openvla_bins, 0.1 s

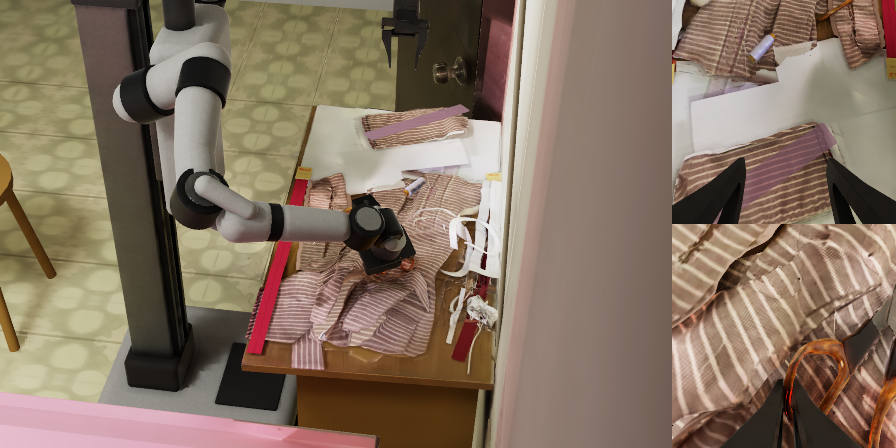R 73 82 2120, -20 44 87, 90 -28 34, 5. L 144 -344 2383, -6 100 -2, -100 -6 4, 51. Base. Camera 1453, 0 -77 -64

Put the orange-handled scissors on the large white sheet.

128 119 121 128 128 128 0 120 137 123 126 126 129 152 128 128 128
